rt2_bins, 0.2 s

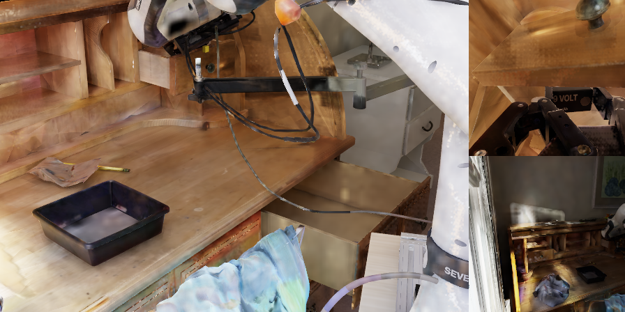R 575 -594 383, 9 -64 -77, 70 59 -41, 48. Camera 108 661 715, 26 -88 -40, -96 -28 0

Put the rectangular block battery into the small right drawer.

0 128 127 127 128 128 128 232
